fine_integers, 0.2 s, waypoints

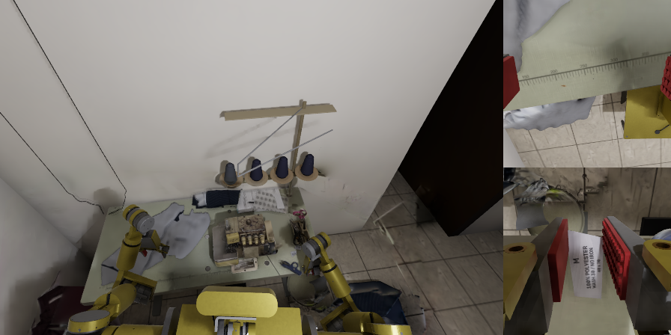R 405 -317 11, 0 -1 -100, -19 98 -1, 23. L 402 435 165, -2 1 -100, -3 -100 -1, 83. Camera -104 -35 1294, 70 2 -72, 3 -100 0
40504,-31743,1136,-3040,31250,-88,2274,40190,43466,16481,-31293,479,322,8300

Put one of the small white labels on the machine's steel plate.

40442,-31307,3423,-3050,31242,-86,1822,40197,43460,16495,-31295,483,310,8300
